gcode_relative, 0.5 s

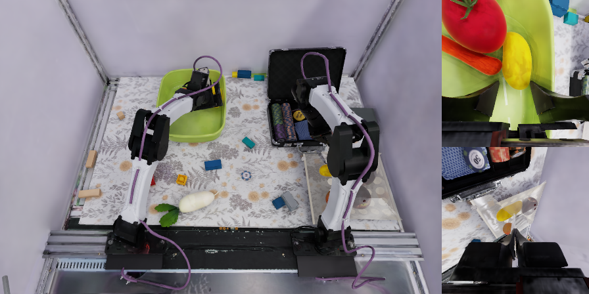R 315 -343 143, -4 -57 -82, -2 -82 57, 2. L 576 70 35, 66 -27 -70, -4 -94 33, 77. Camera -182 6 950, 51 2 -86, 1 -100 -2

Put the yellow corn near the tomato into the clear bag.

T1 G91 G1 X0.0 Y0.0 Z0.0 A0.0 B0.0 C0.0 S0.0
T2 G91 G1 X12.6 Y-0.4 Z1.6 A-0.1 B-0.2 C0.1 S84.6
